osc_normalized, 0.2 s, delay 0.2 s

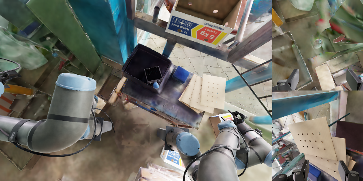R 196 -574 746, 64 17 -75, -75 35 -57, 57. L 220 704 887, 34 9 -94, 72 -67 19, 88. Camera 80 -9 1626, 22 3 -97, 12 -99 0

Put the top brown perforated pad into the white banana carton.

[0.054, -0.076, -0.144, -0.103, -0.186, 0.145, -0.31, 0.000, 0.000, 0.000, 0.000, 0.000, 0.000, -1.00]
